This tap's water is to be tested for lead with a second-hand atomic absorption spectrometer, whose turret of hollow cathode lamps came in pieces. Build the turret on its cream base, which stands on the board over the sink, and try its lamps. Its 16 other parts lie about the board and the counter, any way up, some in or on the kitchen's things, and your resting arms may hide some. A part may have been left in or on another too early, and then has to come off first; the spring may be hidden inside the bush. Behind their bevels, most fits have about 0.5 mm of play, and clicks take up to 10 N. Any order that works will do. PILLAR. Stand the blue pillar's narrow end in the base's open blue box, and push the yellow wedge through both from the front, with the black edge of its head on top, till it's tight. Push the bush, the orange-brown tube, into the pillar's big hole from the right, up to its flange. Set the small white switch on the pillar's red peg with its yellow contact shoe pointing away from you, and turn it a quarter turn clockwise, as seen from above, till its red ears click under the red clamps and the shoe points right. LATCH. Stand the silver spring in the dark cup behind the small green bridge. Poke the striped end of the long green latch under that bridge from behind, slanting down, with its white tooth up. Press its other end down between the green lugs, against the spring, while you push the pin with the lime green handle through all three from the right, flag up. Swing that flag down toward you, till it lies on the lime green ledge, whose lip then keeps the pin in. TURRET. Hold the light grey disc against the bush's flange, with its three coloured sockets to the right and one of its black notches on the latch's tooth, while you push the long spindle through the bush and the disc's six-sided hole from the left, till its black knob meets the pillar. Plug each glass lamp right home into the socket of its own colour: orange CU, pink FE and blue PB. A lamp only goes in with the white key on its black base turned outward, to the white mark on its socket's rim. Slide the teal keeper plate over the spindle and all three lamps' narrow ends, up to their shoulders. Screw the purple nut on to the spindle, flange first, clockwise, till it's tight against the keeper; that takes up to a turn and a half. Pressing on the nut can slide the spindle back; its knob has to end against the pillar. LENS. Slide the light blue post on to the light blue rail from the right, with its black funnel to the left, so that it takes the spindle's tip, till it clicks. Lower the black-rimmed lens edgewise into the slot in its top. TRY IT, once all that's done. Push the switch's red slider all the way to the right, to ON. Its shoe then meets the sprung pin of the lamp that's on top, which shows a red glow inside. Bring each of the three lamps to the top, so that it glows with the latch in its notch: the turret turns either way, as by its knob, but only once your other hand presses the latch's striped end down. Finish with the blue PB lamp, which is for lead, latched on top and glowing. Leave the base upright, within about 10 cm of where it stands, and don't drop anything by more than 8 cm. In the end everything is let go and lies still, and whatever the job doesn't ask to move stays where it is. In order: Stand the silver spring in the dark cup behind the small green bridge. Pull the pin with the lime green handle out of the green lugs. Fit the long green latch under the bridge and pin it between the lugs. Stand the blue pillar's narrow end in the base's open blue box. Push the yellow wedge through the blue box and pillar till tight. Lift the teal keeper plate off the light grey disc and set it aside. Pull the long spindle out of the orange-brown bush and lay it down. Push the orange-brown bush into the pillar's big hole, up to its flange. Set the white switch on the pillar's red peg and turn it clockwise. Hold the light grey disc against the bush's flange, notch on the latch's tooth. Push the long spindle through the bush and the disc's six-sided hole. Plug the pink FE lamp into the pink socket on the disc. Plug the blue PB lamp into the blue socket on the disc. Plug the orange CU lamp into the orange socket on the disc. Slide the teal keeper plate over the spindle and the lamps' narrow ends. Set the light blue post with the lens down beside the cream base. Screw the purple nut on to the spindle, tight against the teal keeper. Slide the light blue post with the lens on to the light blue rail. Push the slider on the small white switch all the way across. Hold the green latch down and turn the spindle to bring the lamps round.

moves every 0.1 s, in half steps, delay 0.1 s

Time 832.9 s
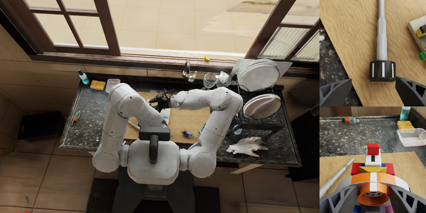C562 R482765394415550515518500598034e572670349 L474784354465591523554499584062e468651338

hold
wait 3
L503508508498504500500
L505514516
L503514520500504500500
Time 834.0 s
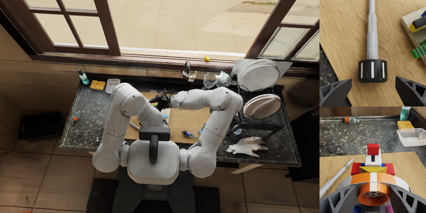C562 R482765394415550515518500598034e572670349 L476788357466591524557500583062e469653341

L494516502
L494512502
L494512504
L494512504
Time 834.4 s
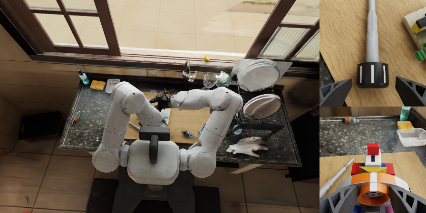C562 R482765394415550515518500598034e572670349 L475791358466591524556500583062e468656344

L494510502
L494508502e493512515
L494508502e493512517
L496508502
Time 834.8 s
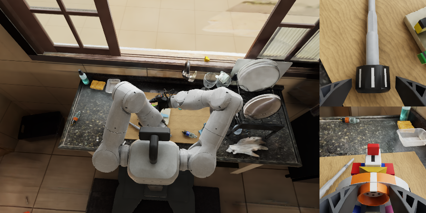C562 R482765394415550515518500598034e572670349 L474793358466591524557500582062e469658346

L498506504
L496506504
L496506502
L496506502
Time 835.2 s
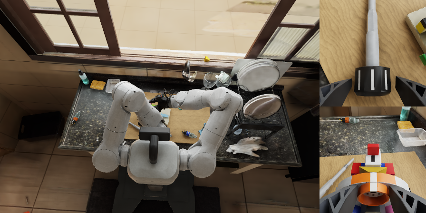C562 R482765394415550515518500598034e572670349 L473794359466591523556500583062e468659347

L496508502
L496508504
L496506502
L496506504
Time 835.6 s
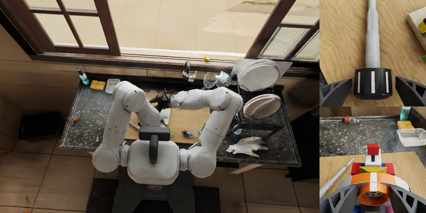C562 R482765394415550515518500598034e572670349 L473795359466591523556500583062e469660348

L496508502e495510512
L496506502e493510513
L498502500500500500460
L498500502500500500460
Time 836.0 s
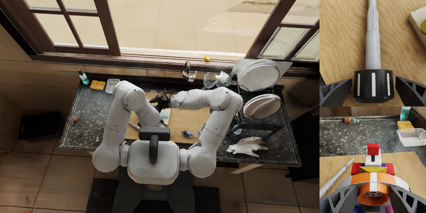C562 R482765394415550515518500598034e572670349 L473796359466591523557500583056e468661350

L498500502500500500460
L498500502500500500461
L498500502500500500461
L498500500500500500461
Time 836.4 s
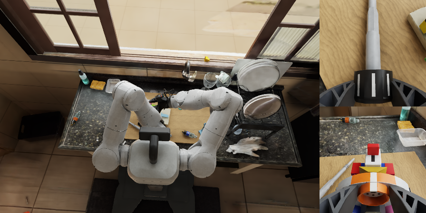C562 R482765394415550515518500598034e572670349 L473796359466591524557500582040e468661350

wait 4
L498488498
L496476496
L498480500
L498480500
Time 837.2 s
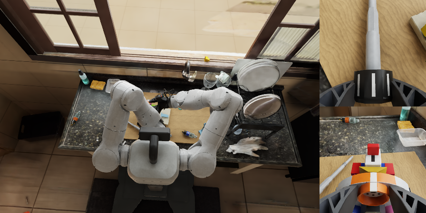C562 R482765394415550515518500598034e572670349 L472794358466591523556500583040e466659349

L496474496
L498480498
L498480500
L496474498e498474472
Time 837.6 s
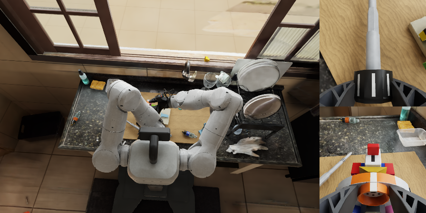C562 R482765394415550515518500598034e572670349 L471790358466591523556500583040e464656346

L498480500e504478474
L494480506504498500490
L490476507502496498490
L489472509502494498490
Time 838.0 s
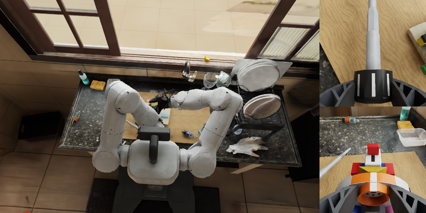C562 R482765394415550515518500598034e572670349 L470786357466591523556500583040e463652342

L489472513504494498490
L489472511504494496490
L491476509504494496490e488476469
L489476511505486492490e486476467
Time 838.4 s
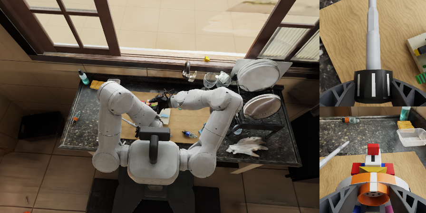C562 R482765394415550515518500598034e572670349 L468782359468592523552497585040e457648339

L483474513509476489490
L487478513509478489490
L487478511509478489490
L485476513509474487490
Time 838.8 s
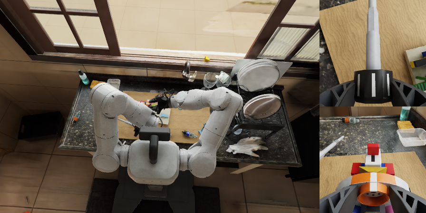C562 R482765394415550515518500598034e572670349 L465777360471593523539490591040e452644334

L487480511507478487490
L495488508504490494490
L498496502e503494488
Le509496489
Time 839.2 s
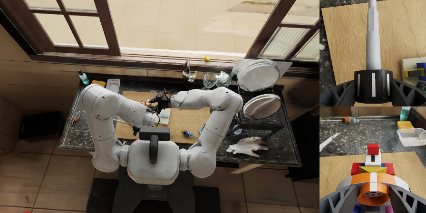C562 R482765394415550515518500598034e572670349 L463775362474594523528485595040e446642332

L498498502
hold
hold
L491490511504490496490e485494491
L466470532511462485490e448486472
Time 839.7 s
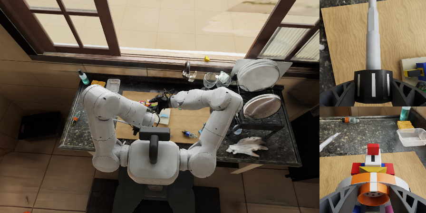C562 R482765394415550515518500598034e572670349 L463774362474594523527484595040e445641330

L441448550516432471490e404482447
L431438551517416459490e376486427
L439444540517416453490e372500421
L456460523513428455490e387512430
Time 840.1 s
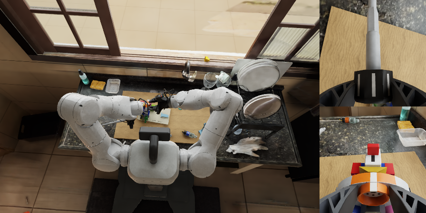C562 R482765394415550515518500598034e572670349 L451765370484596521475475594040e429639321

L479478512506454470490e426514453
L494490504503482486490e469508480
L498496504
hold
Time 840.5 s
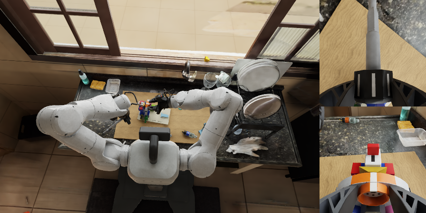C562 R482765394415550515518500598034e572670349 L447761372495597522447479582040e416641312

hold
hold
L501496508502498498490e496502500
L502488524506490494490e488506499
L499476548513478489490e476510496
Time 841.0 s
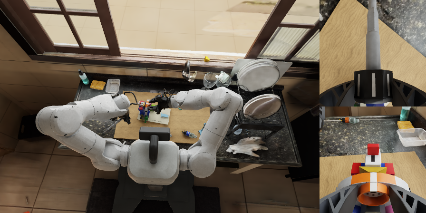C562 R482765394415550515518500598034e572670349 L447761373496597523445479581040e415641312

L495464567517468483490e462518495
L486454579519460479490e451524491
L472446588520450474490e443532490
L458442587518442471490e437540490
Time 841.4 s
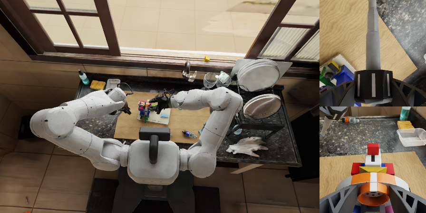C562 R482765394415550515518500598034e572670349 L445753387501594534424478562040e407645311

L442446580514438469490e433548489
L431452567508436467490e431554489
L421464550501434464490e433562489
L418478536495436462490e435568489
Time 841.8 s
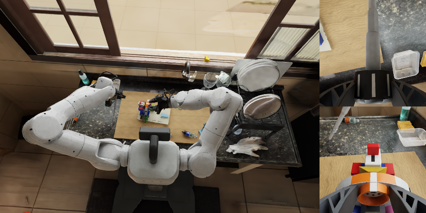C562 R482765394415550515518500598034e572670349 L432743401503591542402494520040e394655309

L421494518487440461490e439572492
L430506503481444461490e445574494
L443516490479450459490e451576493
L457522481477458460490e457576493
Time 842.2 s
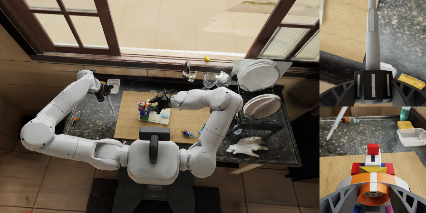C562 R482765394415550515518500598034e572670349 L416743403510593534405519477040e383668307

L468524478475466462490e466572496
L480522477477474464490e474564500
L488522477480480467490e480558497
L495518480482486473490e484548499
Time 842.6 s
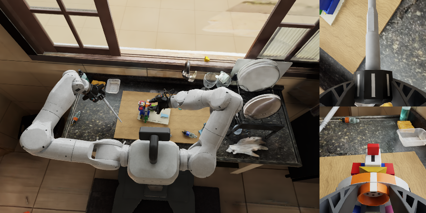C562 R482765394415550515518500598034e572670349 L410748398528594522420535451040e376682306

L499512486489490481490e490534501
L499508492493494488490e494520500
Le498508500
hold
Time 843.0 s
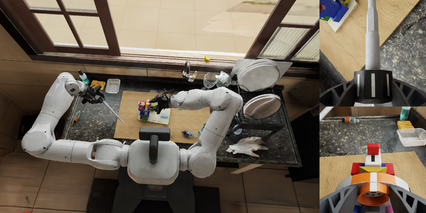C562 R482765394415550515518500598034e572670349 L410750395537591517428540444040e374688306

hold
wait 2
L492504505500494498490e498508498
L475516510497478492490e494530494
L459536517493460484490e487560493
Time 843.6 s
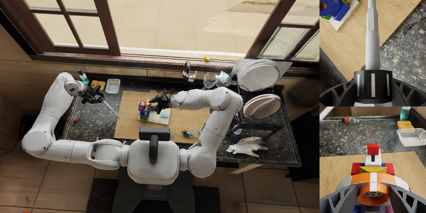C562 R482765394415550515518500598034e572670349 L408751396538591518431541440040e374691306

L462556525488450477490e488586501
L484572531482450471490e493602517
L519576537476456472490e505604538
L553568542474466474490e514592555
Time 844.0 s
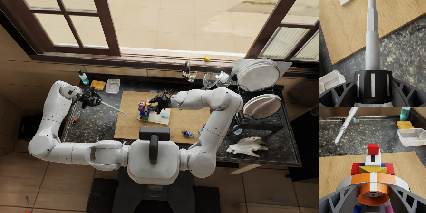C562 R482765394415550515518500598034e572670349 L402765400545587521463539416040e372706307

L571556539476478478490e521572563
L569540533481488485490e522550559
L548518525487494493490e515526541
L523504512e507510520
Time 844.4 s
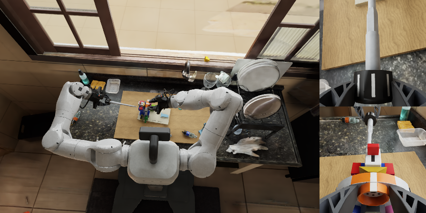C562 R482765394415550515518500598034e572670349 L414776406553583514481527406040e375719317

L504496506
hold
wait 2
L502498500
L504496500498500502490
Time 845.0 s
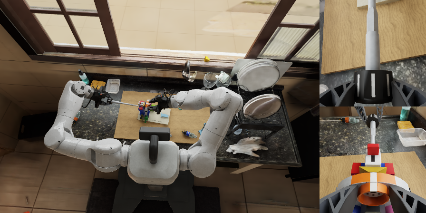C562 R482765394415550515518500598034e572670349 L416776407554583513482526405040e376720320

L506496500496500502490
L508496501
L508498501
L508500499
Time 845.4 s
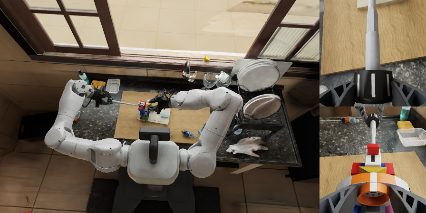C562 R482765394415550515518500598034e572670349 L417776407553584512482525405040e376720321

L510500499e498484502
L510500499e496482502
L502496500
L504496500
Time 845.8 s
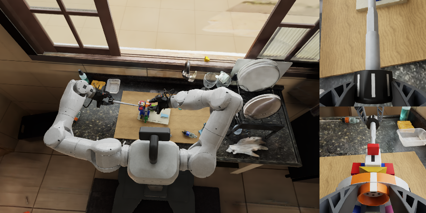C562 R482765394415550515518500598034e572670349 L418776407553584511482524405040e376719321

L506498498
L508498497
L508500499
L506500500
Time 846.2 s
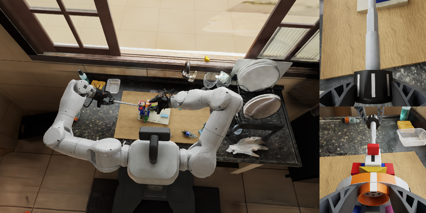C562 R482765394415550515518500598034e572670349 L419775407553584512482525405040e376718320

hold
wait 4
L510500497
L520500497
L522502494
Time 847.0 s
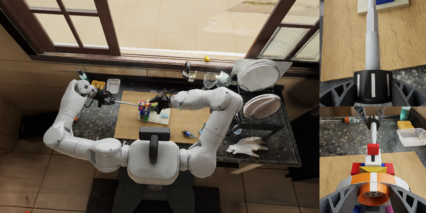C562 R482765394415550515518500598034e572670349 L421775407553584512482525405040e376718320

L518504495
L516504495
L516502495
L514502495
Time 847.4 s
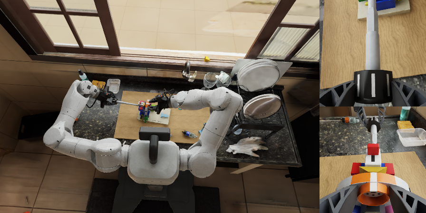C562 R482765394415550515518500598034e572670349 L425775406553584512482525405040e376719320

L512502495
L512504495
L510504495e498488502
L506504498e498488502
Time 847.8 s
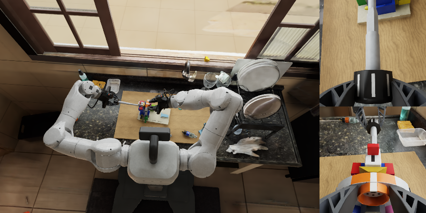C562 R482765394415550515518500598034e572670349 L428776405553584512482525405040e376718320

L504496500
L506496500
L506500498
L506500500
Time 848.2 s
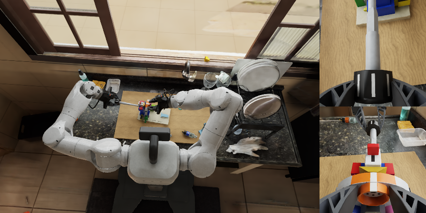C562 R482765394415550515518500598034e572670349 L430776405553584512482525405040e376717320

L506500500
L508500497
L508500497
L506500498
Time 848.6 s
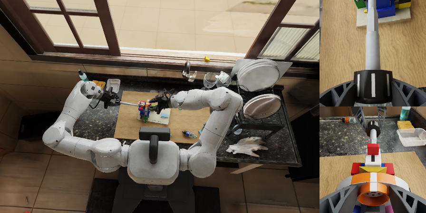C562 R482765394415550515518500598034e572670349 L431776405553584512482525405040e376717320

L506502500
L508502499
L508502497
L508500497
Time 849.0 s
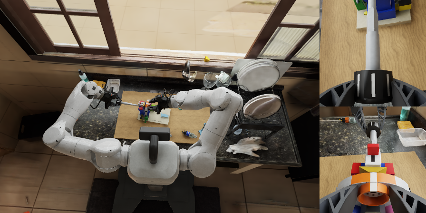C562 R482765394415550515518500598034e572670349 L432776404553584512482525405040e376717321

L504502498
hold
Le500490504
Le500490504
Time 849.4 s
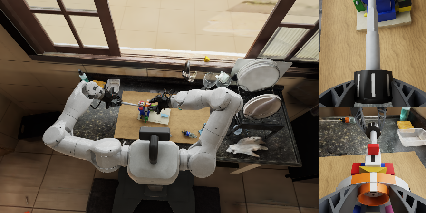C562 R482765394415550515518500598034e572670349 L433776404553584512482524405040e376717321

L498496502
hold
hold
hold
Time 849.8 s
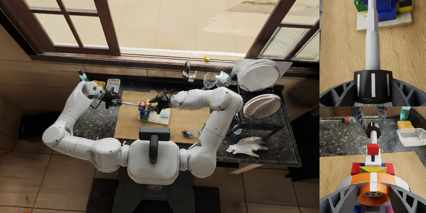C562 R482765394415550515518500598034e572670349 L433776404553584512482525405040e376716321

hold
hold
hold
L510500497
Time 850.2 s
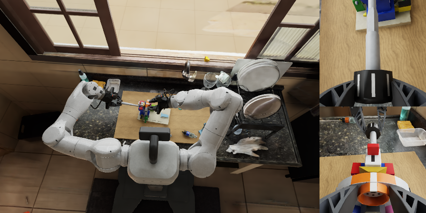C562 R482765394415550515518500598034e572670349 L433776404553584511482524405040e376716321

L522500494
L529500492
L520502495
L522502494
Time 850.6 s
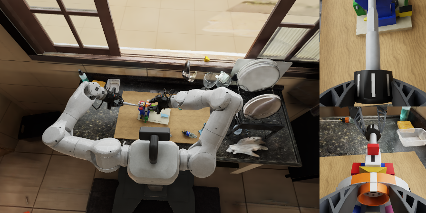C562 R482765394415550515518500598034e572670349 L437776403553584512482525405040e376716321

L524502494498500500490
L526504492
L522502494
L524502494
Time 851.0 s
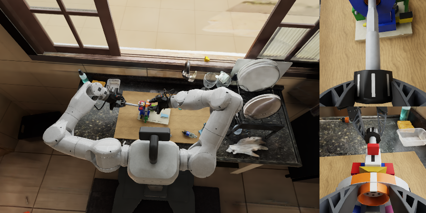C562 R482765394415550515518500598034e572670349 L440776402553584511483524404040e376717322

L524500494
L520502495
L518502495
L516502495
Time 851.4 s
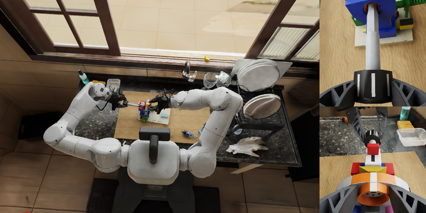C562 R482765394415550515518500598034e572670349 L444776402553584511483524405040e376717322

L514502495500500498490
L512502495
L512502495
L512502495
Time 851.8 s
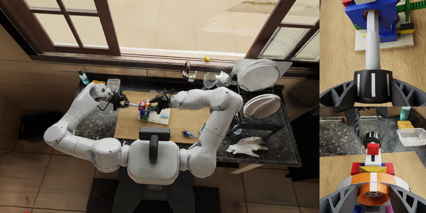C562 R482765394415550515518500598034e572670349 L446776401553584512483524405040e376717322

L512502495
L512504495
L510504495
L510504495
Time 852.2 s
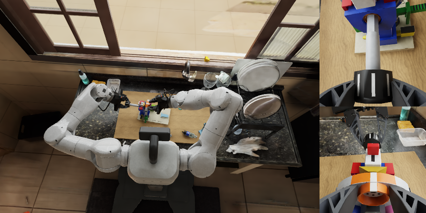C562 R482765394415550515518500598034e572670349 L448776401553584512483525405040e376718322

L510502495
L512502495
L512504495
L512504495
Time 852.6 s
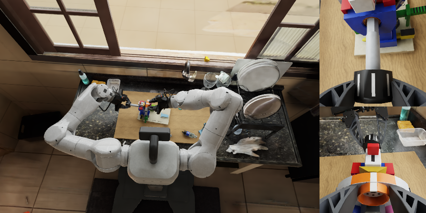C562 R482765394415550515518500598034e572670349 L449776400553584512483524404040e377718323

L510504495
L510502495
L510502495
L508504497
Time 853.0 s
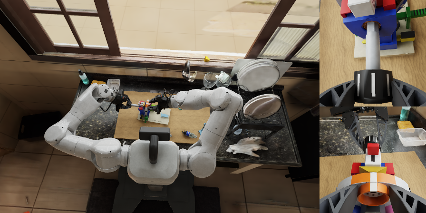C562 R482765394415550515518500598034e572670349 L450776400553584512483524404040e377718323

L504504498
L502502498
L502502498
L502502498
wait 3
L504502498
L506500498
L508500497
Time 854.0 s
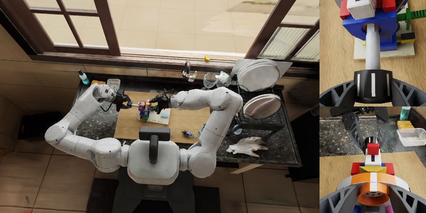C562 R482765394415550515518500598034e572670349 L451776400554584512483524404040e377718323

L510500497
L512500497498502498490
L512500497
L510500497
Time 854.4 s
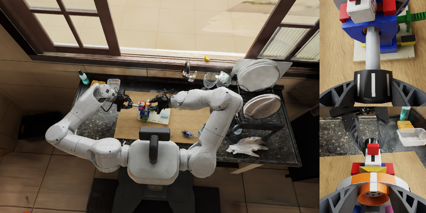C562 R482765394415550515518500598034e572670349 L452776400554584511483524404040e377719324

L510498497
L510498497
L510498497
L512500497
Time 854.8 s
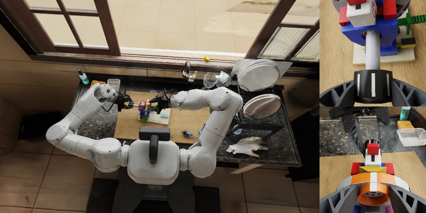C562 R482765394415550515518500598034e572670349 L453776400554584511483523404040e378719324

L510500497
L506498498
L506498498
L506500498
L504500498
L504500498
L504500498
L504500498
hold
L506500498
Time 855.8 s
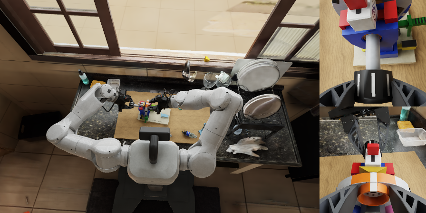C562 R482765394415550515518500598034e572670349 L455776400554583511483524404040e378719325

L506500498
L508500497
L508500497
L508500497
